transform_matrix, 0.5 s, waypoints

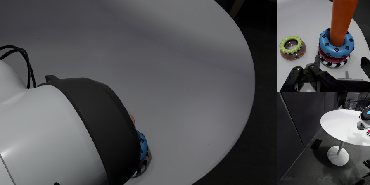R 460 -71 102, 7 -81 -58, -100 -7 -2, 82. Camera 11 -14 950, 55 -19 -81, -33 -94 0
matrix: 0.024 -0.997 0.070 0.460 -0.579 -0.071 -0.812 -0.071 0.815 -0.021 -0.579 0.102; gripper: 0.082

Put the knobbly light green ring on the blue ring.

matrix: -0.061 -0.994 -0.092 0.602 -0.569 0.111 -0.815 -0.097 0.820 0.003 -0.573 0.052
